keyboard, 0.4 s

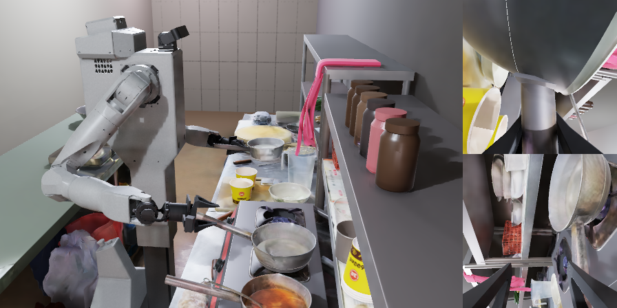R -54 638 1193, 97 16 18, -13 98 -14, 55. L 71 758 2145, 79 6 -61, 15 -98 9, 25. Camera 953, 0 34 94, 100 0 0

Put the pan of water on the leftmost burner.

R> d2 f59 s8 i10 q9 j2 L> d34 f49 w43 q1 x25
